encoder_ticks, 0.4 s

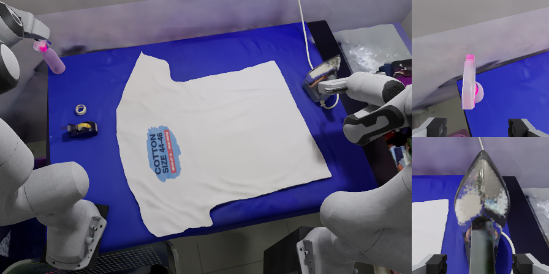R joints -27 20 11 -142 -51 206 63, 553 -428 178, 63 21 -74, 31 -95 -1, 57. L joints 26 12 -1 -124 -23 150 91, 557 663 246, 34 -6 -94, -4 -100 4, 54. Camera -179 -12 1154, 43 3 -90, 11 -99 2
1741,2277,2172,438,1467,4388,2770,57,2347,2181,2039,638,1790,3758,3079,54

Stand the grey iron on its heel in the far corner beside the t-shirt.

1782,2332,2156,488,1519,4384,2737,56,2347,2181,2039,638,1790,3758,3079,54
